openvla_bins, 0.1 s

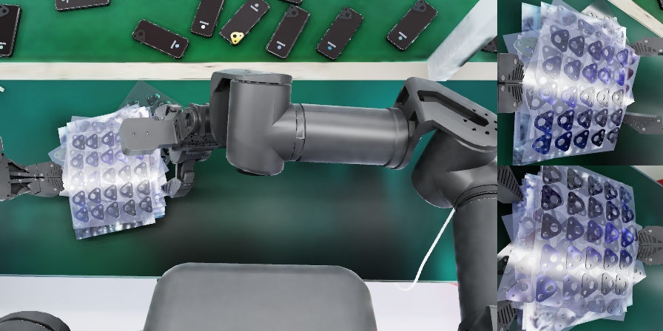R -168 -9 860, -48 26 84, -21 -96 18, 104. L -337 26 840, 57 2 82, 23 96 -18, 0. Camera 861, -3 -17 -98

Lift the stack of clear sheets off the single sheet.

128 128 124 128 128 128 241 128 127 124 128 128 128 0
